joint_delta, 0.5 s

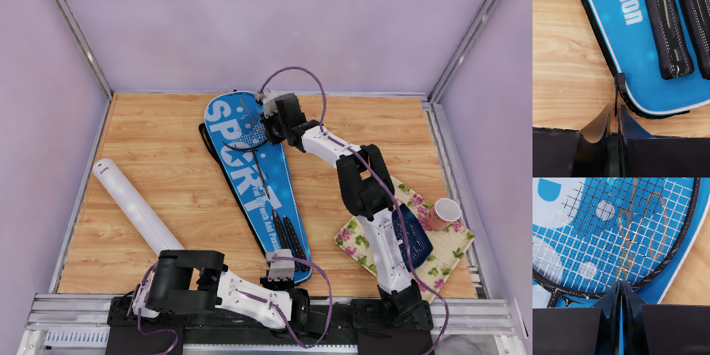R joints 28 139 108 -8 -9 -7, 543 13 50, 60 51 -61, 64 -77 0, 0. L joints -97 116 69 -58 -50 -106, 70 -12 26, 77 7 -64, 6 -100 -3, 4. Camera -162 14 982, 50 0 -86, 1 -100 1

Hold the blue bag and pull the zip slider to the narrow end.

R502505497490507502500 L490500513501514498496
